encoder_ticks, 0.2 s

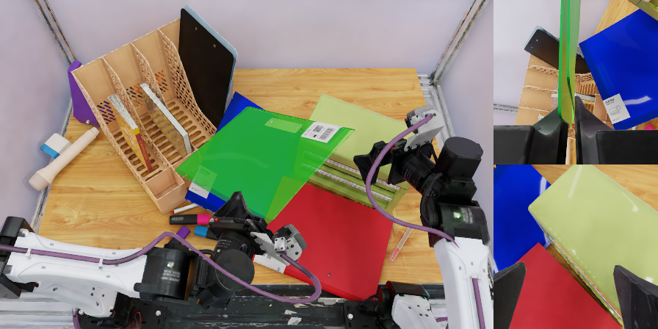R joints -6 46 48 -22 -30 -4, 284 -253 269, 86 42 -31, 40 -91 -12, 91. L joints -94 69 57 -8 -71 41, 151 27 315, 92 -37 -12, -28 -43 -86, 5. Camera -167 7 972, 51 1 -86, 2 -100 -1
1981,2575,2592,1795,1703,2008,91,978,2829,2692,1958,1239,2513,5

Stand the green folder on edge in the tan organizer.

1981,2575,2592,1795,1703,2008,91,1027,2811,2777,1824,1270,2369,0
